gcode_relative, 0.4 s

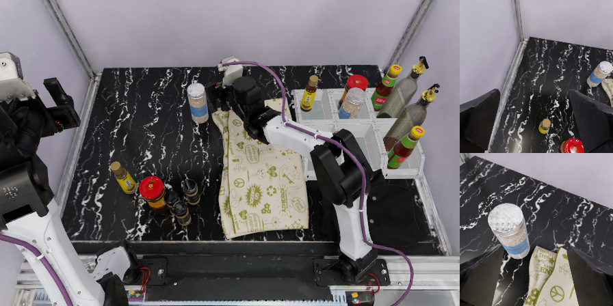R 501 58 186, 84 50 -21, 51 -86 -1, 79. L 230 380 462, 96 21 -20, 22 -98 1, 86. Camera -177 6 953, 51 2 -86, 0 -100 -2

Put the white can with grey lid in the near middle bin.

T1 G91 G1 X10.1 Y33.1 Z-2.4 A-0.3 B0.3 C3.9 S84.2
